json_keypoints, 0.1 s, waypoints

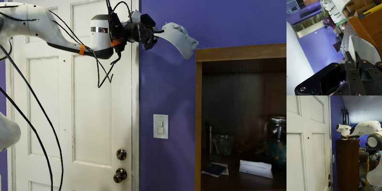R 367 -434 88, -30 -91 -29, 46 13 -88, 7. Camera -168 -707 -109, 84 54 -3, 54 -84 0
{"arm": {"points": [402.8, -325.0, 122.2, 360.4, -435.8, 99.8, 372.8, -432.4, 75.9]}}

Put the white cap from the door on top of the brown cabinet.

{"arm": {"points": [421.5, -391.0, 161.4, 383.9, -504.1, 144.1, 390.8, -501.8, 125.4]}}
